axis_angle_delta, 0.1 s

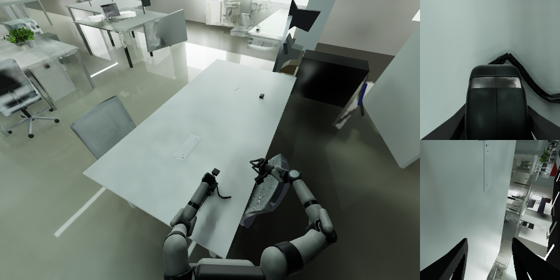R 578 -187 287, 55 71 -43, 16 42 89, 44. L 546 59 51, 27 -17 -95, -50 -86 1, 42. Camera -58 60 1185, 68 2 -74, 4 -100 1

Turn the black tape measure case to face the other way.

right position: 0.0 0.0 0.0; gripper: 4.5
left position: 0.4 0.2 0.4; rotation: 0.38 -0.88 0.28 1.0; gripper: 0.0
